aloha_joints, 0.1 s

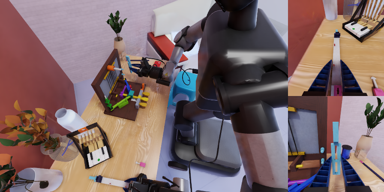R joints -35 -38 80 -95 53 87 18, 472 -194 175, 98 -20 -5, -19 -97 11, 25. L joints 23 56 -16 -79 49 -19 84, 305 511 40, 86 6 -50, 7 -100 0, 24. Camera 220 458 796, 13 -55 -83, -97 -22 -1
[0.401, 0.981, -0.285, -1.380, 0.863, -0.324, 1.470, 0.24, -0.612, -0.656, 1.389, -1.663, 0.925, 1.520, 0.309, 0.25]

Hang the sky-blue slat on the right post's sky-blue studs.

[0.401, 0.981, -0.285, -1.380, 0.863, -0.324, 1.470, 0.23, -0.663, -0.653, 1.429, -1.579, 0.983, 1.398, 0.467, 0.00]
